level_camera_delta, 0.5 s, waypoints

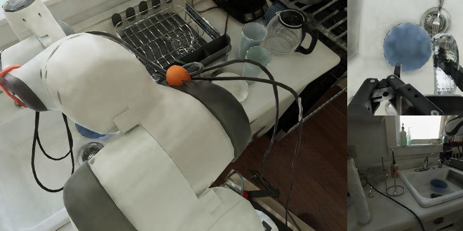R -298 688 426, 2 100 -1, -70 1 -71, 68. Camera 816, 0 89 46, 100 0 0

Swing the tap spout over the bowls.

R512500544501481503501
